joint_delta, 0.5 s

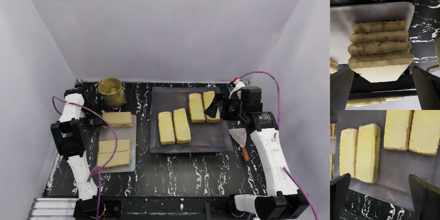R joints 5 80 86 -49 -18 15, 354 -209 288, 68 37 -64, 14 -92 -38, 88. L joints 13 132 113 -72 18 -78, 447 322 68, 7 -32 -95, 100 5 6, 87. Camera -82 31 985, 53 -2 -85, 0 -100 3

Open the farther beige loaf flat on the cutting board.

L505522501499513516489
